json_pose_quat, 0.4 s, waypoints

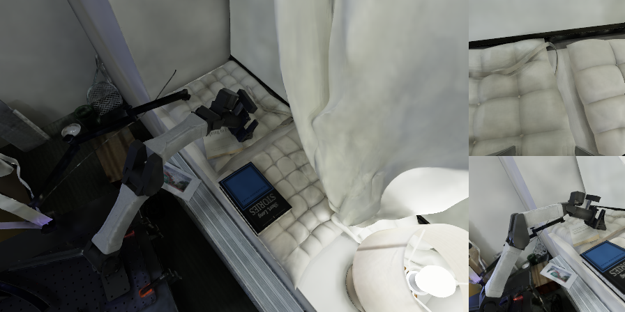R 608 210 89, 78 -1 -63, -2 -100 0, 74. Camera 297 -271 891, 24 43 -87, 88 -48 0
{"arm": {"position": [0.608, 0.210, 0.089], "rotation": [0.002, 0.903, -0.008, 0.430], "gripper": 0.074}}

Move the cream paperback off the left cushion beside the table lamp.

{"arm": {"position": [0.575, 0.221, 0.085], "rotation": [0.001, 0.911, 0.002, 0.412]}}
